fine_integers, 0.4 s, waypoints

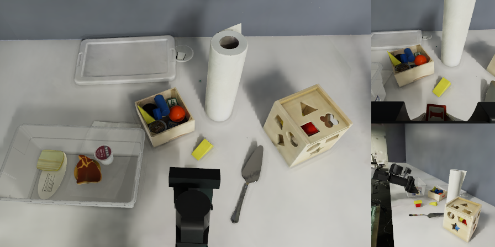R 384 -25 113, 93 -6 -36, -7 -100 -2, 29. Camera 142 -8 780, 51 0 -86, -2 -100 -1
38373,-2463,11283,25653,-1008,17680,2924

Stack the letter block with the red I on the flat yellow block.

38094,-3584,8342,25750,-1167,16866,2357
